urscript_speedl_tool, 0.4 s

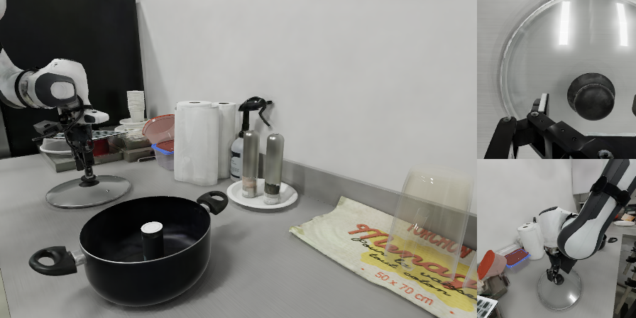R -483 328 834, 0 100 -3, -69 2 72, 84. Camera 397, 1 30 95, 100 -2 0

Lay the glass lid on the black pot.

speedl(in_tool([0.000, 0.000, 0.008, 0.00, 0.00, 0.00]), a=5)
rq_move(13)
